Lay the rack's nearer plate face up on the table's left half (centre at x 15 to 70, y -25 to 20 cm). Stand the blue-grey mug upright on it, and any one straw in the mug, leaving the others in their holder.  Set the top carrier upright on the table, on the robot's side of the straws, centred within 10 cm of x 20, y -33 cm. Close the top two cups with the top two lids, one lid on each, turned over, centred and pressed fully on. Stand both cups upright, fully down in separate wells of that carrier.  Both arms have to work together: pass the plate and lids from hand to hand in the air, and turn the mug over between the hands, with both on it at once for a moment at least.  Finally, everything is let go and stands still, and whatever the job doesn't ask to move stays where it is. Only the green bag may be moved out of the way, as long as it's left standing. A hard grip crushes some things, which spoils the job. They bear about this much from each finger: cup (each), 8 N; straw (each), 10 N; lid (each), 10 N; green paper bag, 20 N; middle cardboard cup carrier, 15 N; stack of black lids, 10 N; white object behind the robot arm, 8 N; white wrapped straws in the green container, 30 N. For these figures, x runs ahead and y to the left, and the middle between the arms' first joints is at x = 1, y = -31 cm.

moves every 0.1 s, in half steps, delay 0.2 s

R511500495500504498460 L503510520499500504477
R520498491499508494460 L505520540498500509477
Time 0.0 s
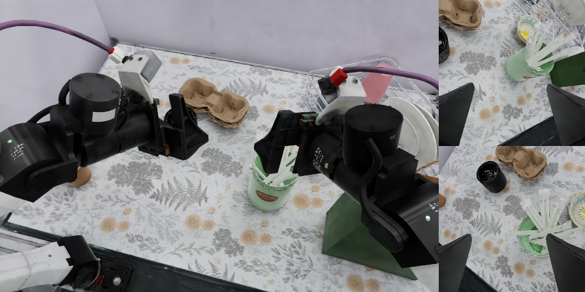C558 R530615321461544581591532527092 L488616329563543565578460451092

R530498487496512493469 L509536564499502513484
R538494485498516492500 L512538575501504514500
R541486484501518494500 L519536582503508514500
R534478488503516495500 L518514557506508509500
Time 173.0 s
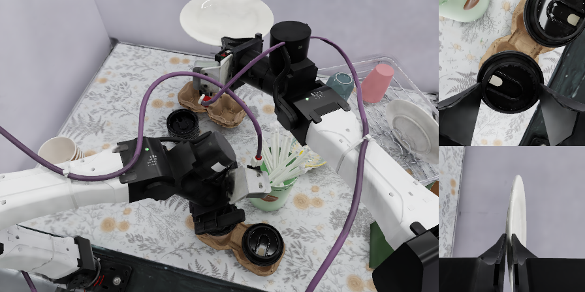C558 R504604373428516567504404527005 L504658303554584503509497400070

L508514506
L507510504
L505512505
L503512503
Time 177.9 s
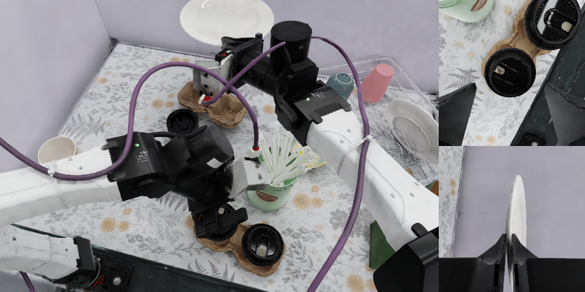C558 R505604372428516567504404527005 L504650302557582505516496401087

hold
hold
L490474492496488491500
L477446483491476480500
L458424481487464472500
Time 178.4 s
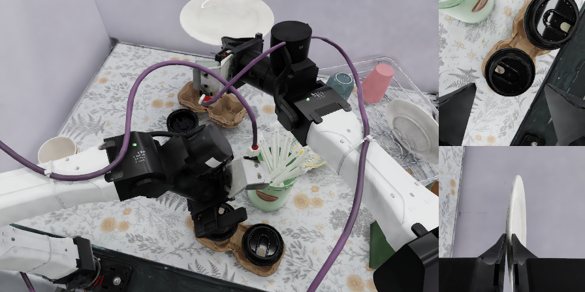C558 R505604372428516567504404527005 L504650302557582506517495402087

L444420482482460467500
L436436499477458471495
L431458514472458476495
L436474534466460479495
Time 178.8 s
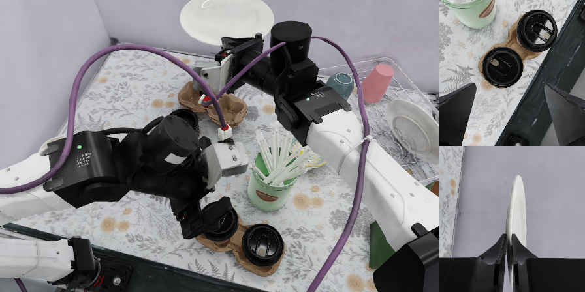C558 R505604372428516567504404527005 L498632300572568514531487406087

L441478539464466480495
L452476548463470476495
L459472553463474474495
L472464554466478469495
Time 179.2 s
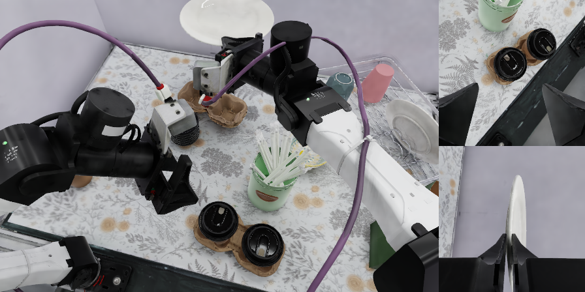C558 R505604372428516567504404527005 L487624309576560526551471419079

L480456556470484468495
L495466540475492473495
L499466546475492471495
L498468552475490471495
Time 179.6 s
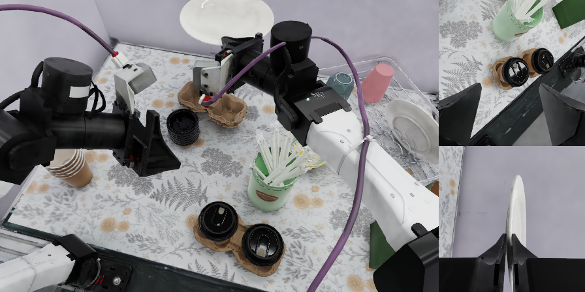C558 R505604372428516567504404527005 L479618320578552534559455433073

L499472549477492473495
L498466562480488470495
L502464567480486468495
L502462559485488471495
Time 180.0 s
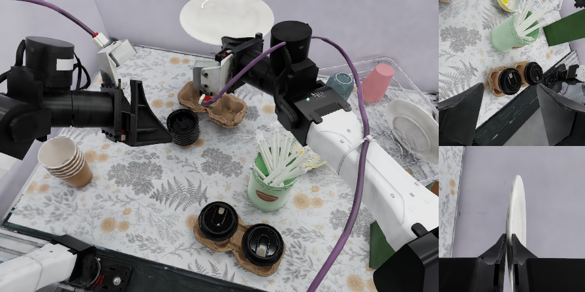C558 R505604372428516567504404527005 L478616329580549534560440446066

L502458567485486471495
L503460573482484469495
L503466565485486473495
L503468573483482471495
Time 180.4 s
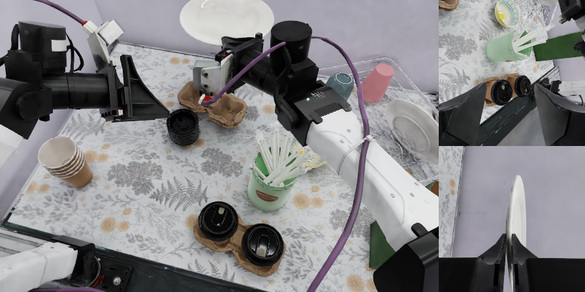C558 R505604372428516567504404527005 L476611338581543540557429459059

L504464577480480468495
L503468565485486473495
L502468576483482471495
L504468579478478470495
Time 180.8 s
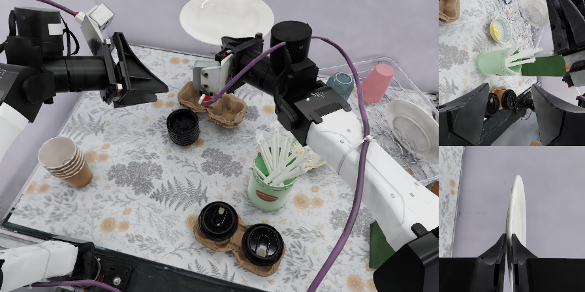C558 R505604372428516567504404527005 L475607349581538546553419474053

L507464591476474467495
L506468595476470467495
L504480577481476474495
L503484571482476476495
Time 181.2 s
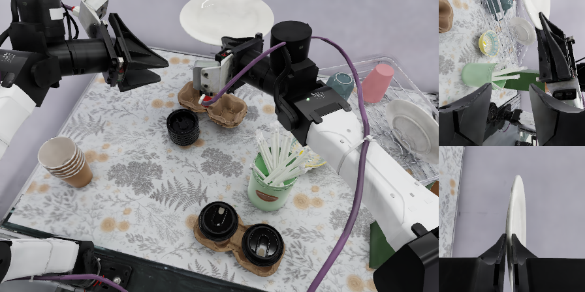C558 R505604372428516567504404527005 L476603359580533550543410490046

L503484565485476479495
L505486563487476480500
L504490552490480484500
L507494546490484486500
